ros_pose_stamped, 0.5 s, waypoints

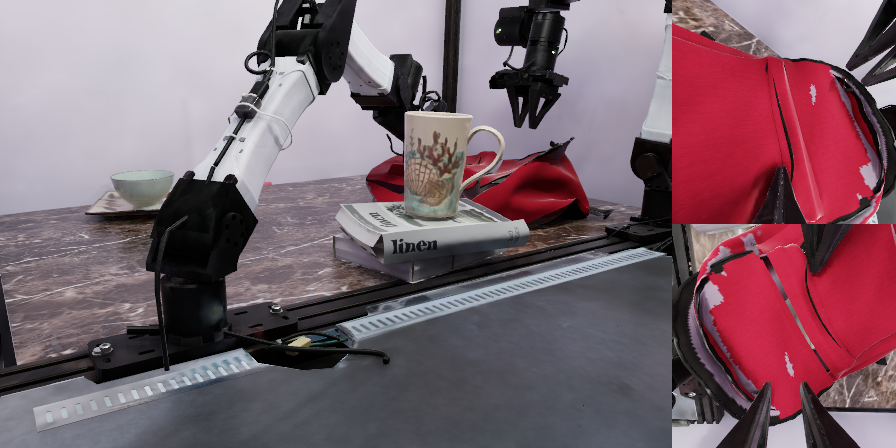R 246 -332 171, 0 21 -98, 100 5 1, 31. L 280 -190 101, -2 -84 -55, -81 -31 49, 0. Camera -552 563 269, 83 -49 -25, -51 -86 -1
right_pose: {position: {x: 0.2463, y: -0.3322, z: 0.1712}, orientation: {x: -0.685, y: -0.721, z: -0.078, w: 0.075}}
right_gripper: {position: 0.0314}
left_pose: {position: {x: 0.2804, y: -0.1904, z: 0.1012}, orientation: {x: 0.780, y: -0.407, z: 0.211, w: 0.425}}
left_gripper: {position: 0.0000}

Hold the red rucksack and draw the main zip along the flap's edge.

right_pose: {position: {x: 0.2463, y: -0.3320, z: 0.1712}, orientation: {x: -0.684, y: -0.721, z: -0.079, w: 0.075}}
right_gripper: {position: 0.0321}
left_pose: {position: {x: 0.2800, y: -0.1955, z: 0.1285}, orientation: {x: 0.763, y: -0.409, z: 0.228, w: 0.445}}
